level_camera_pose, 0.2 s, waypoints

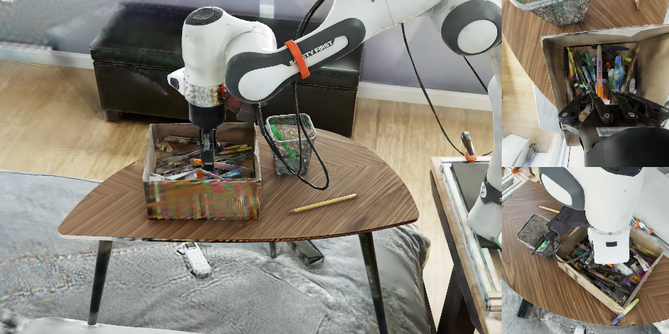R -80 895 1105, 0 100 1, 0 1 -100, 27. Camera 960, 1 63 77, 100 -1 0
R480724526500600501500501400027

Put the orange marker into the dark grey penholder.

R480724526500600500500500400000
